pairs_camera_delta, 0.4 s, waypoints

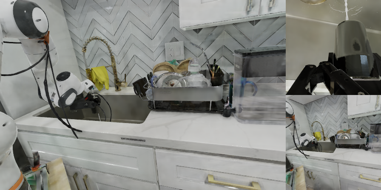R -339 66 1012, 16 47 87, -99 10 13, 68. Camera 323, -12 -94 -33

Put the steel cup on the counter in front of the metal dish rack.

position x=+6 y=-5 z=-76 rotation rx=+0.1 ry=+0.5 rz=+0.7 grip=-40
